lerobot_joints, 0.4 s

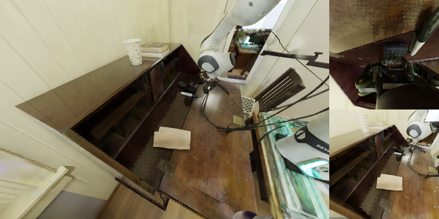R joints -7 30 -17 -117 148 166 -143, 579 -289 29, 66 -24 -71, 34 94 0, 70. Camera 413 412 454, 35 -64 -69, -90 -44 -5
{"j1.pos": -7.4, "j2.pos": 30.1, "j3.pos": -16.8, "j4.pos": -117.1, "j5.pos": 148.1, "j6.pos": 165.9, "j7.pos": -143.2, "grip.pos": 80}

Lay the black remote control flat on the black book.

{"j1.pos": -4.9, "j2.pos": 31.7, "j3.pos": -19.3, "j4.pos": -117.0, "j5.pos": 148.2, "j6.pos": 164.6, "j7.pos": -142.5, "grip.pos": 80}
